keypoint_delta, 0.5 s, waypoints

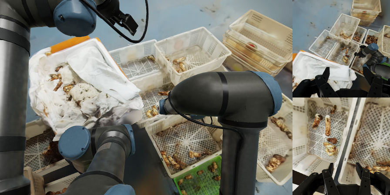R 174 991 519, -24 97 7, 60 20 -77, 64. L -77 394 527, 29 88 38, 79 1 -61, 88. Camera 1250, 0 85 52, 100 0 0

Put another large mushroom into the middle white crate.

R564649367616537456545465416 L500500500
